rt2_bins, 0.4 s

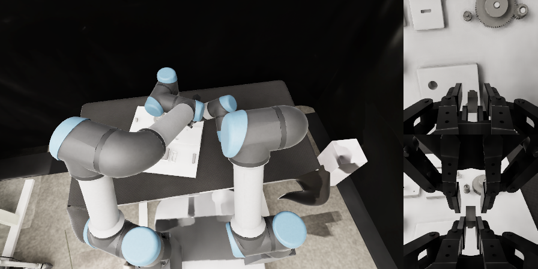R 571 88 96, 24 73 -64, 95 -31 -1, 11. L 583 124 103, -1 0 -100, 95 -31 -1, 26. Camera -118 43 1085, 51 -3 -86, -10 -99 -2

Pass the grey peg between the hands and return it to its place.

0 128 128 128 128 128 128 255 131 138 144 128 128 128 56
